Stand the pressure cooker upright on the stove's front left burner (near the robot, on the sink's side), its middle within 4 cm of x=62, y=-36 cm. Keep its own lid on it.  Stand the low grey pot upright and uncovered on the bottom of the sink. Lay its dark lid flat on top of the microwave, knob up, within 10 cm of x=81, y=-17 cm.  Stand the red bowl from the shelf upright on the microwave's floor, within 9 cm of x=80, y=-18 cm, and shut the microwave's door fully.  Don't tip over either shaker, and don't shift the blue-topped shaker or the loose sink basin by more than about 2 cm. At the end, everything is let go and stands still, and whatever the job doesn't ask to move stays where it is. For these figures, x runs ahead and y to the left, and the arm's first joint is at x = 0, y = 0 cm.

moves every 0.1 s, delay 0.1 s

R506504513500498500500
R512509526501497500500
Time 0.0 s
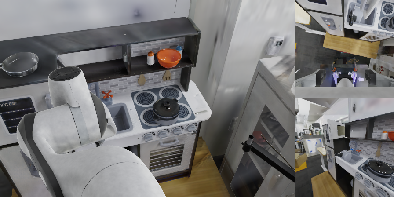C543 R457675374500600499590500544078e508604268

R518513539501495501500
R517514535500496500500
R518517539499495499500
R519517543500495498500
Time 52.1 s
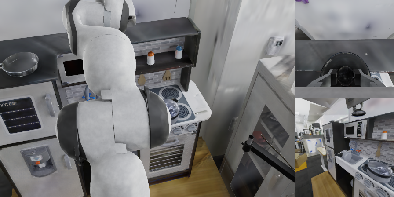C543 R463643488483586547596503529030e486609345

R486510541500502496500
R490513535501502496500
R492514529501502497500
R494513524501502497500
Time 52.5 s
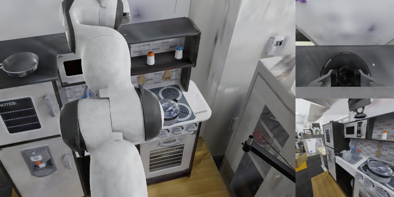C543 R458646496483587547596503529030e483616354

R495510521501502497500
R496508518501502497500
R497507517501502497500
R497508516500503497500
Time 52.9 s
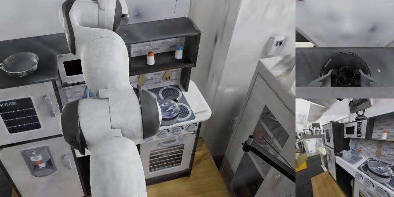C543 R456649500483586547596503530030e482621358

R496508516500503497500
R497508515500502496500
R498506513501502496500
R499504511501502496500
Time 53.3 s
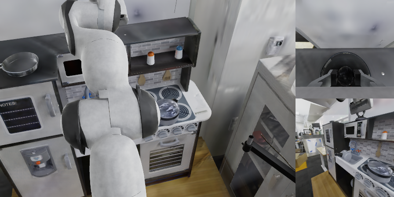C543 R455650502483587547596503529030e482622360

R500503509501502497500
R501502509501502497500
R501502508501502497500
R500502508501502497500
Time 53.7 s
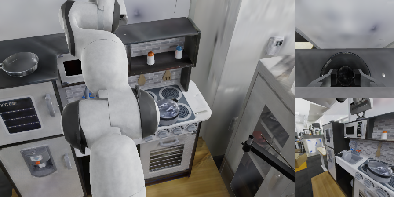C543 R455650503484587547596502529030e481624361

R499501506
R499500504
hold
hold
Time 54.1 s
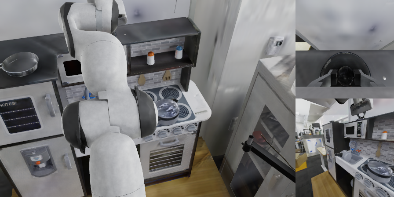C543 R455651505487587548596500527030e481626363

R501499498
R501499498
R501500498
R501500498
R501500498
R501500498
R501500498
R501500498
R501500498
R501500498
R501500498
R501500498
R501500498
R501500498
R501500498
R501500498499500500540
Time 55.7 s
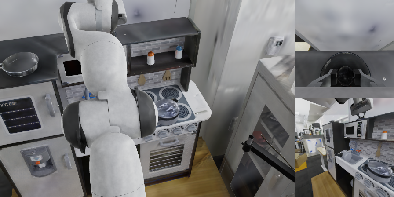C543 R455651505487587548596500527030e481626363

R501499498499500500540
R501499499500500500537
R500500499500500500515
R506486485
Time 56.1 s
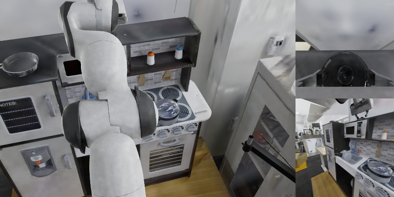C543 R455651504487587548596500527076e481625362

R511471472
R519473461
R524482454
R528496451
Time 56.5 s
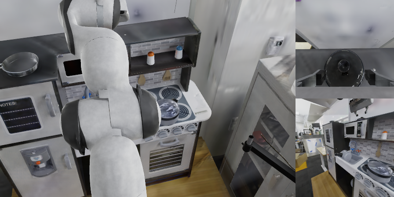C543 R458644498487587548596500526077e483619357

R521504463
R521509464
R521509465
R524509462
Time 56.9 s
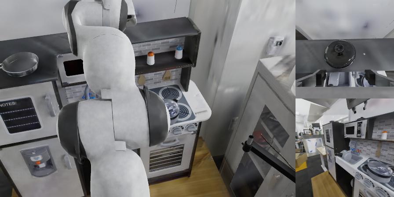C543 R466644485488588546597500526077e486608343

R519505471502498501500
R522506471
R524508471
R529512470502499502500
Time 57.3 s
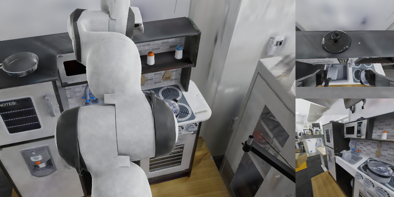C543 R472647477489588546597499526077e489603335

R522509478502499502500
R523514483502499503500
R525518489501500503500
R530524492
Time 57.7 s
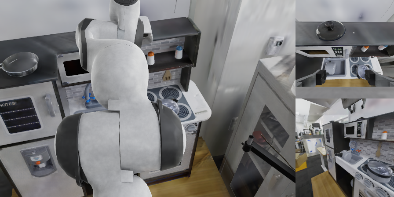C543 R481652468490589544597498525077e491600327

R524518497502500503500
R524520502502500503500
R523522506501500502500
R526527509501501502500
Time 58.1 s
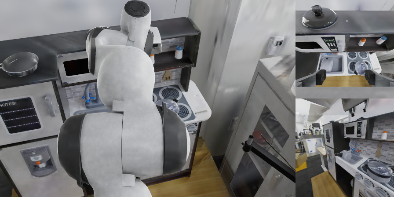C543 R488659466491590543597499524077e492600326

R521521511
R523525516501501502500
R524528519501501502500
R528534521500501502500
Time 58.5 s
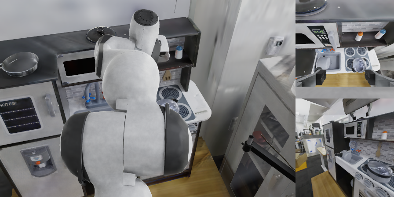C543 R495667464492591540598499522077e493600327

R523527521
R524529522501501502500
R525530523501501502500
R529533523501502502500
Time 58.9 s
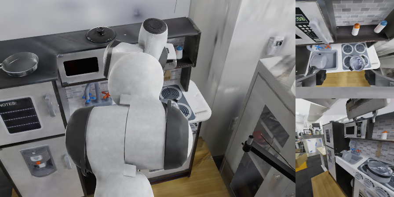C543 R503677465493593537598500520077e494602332

R524526523
R525527524502501501500
R526529524502501501500
R530532525501501501500
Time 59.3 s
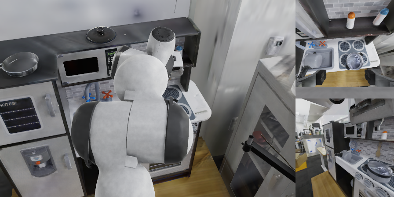C543 R509685466494593535598500518077e495604336

R525525525
R527527527502501501500
R528529528502502501500
R532533529501502501500
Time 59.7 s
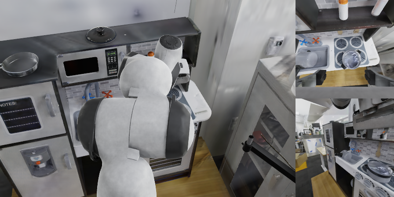C543 R516693466494594533599500516077e496607341

R526527528
R528529529502501500500
R529531529502501500500
R532535529501502500500
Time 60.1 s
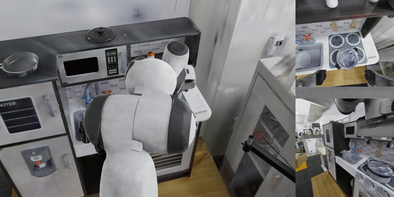C543 R524702468496595530599500514077e498610347

R527528527
R528530528
R528532529502501501500
R530535529
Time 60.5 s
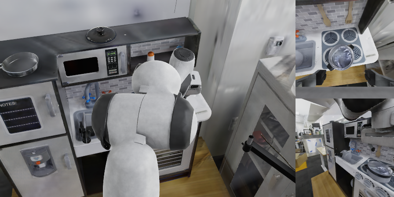C543 R531711469497596528599500512077e500615353

R526530528502501501500
R520530529
R513527529503500500500
R508525529504500501500
